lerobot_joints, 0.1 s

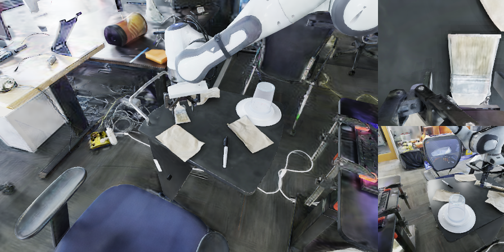R joints -2 74 3 -56 -5 128 51, 753 -2 18, -4 0 -100, 77 64 -3, 81. Camera 428 591 586, 32 -64 -69, -90 -44 -1
{"j1.pos": -2.0, "j2.pos": 73.7, "j3.pos": 3.2, "j4.pos": -55.5, "j5.pos": -4.5, "j6.pos": 127.8, "j7.pos": 50.8, "grip.pos": 91}

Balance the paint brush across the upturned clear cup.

{"j1.pos": -1.7, "j2.pos": 77.1, "j3.pos": 3.1, "j4.pos": -50.6, "j5.pos": -4.5, "j6.pos": 128.4, "j7.pos": 51.3, "grip.pos": 91}
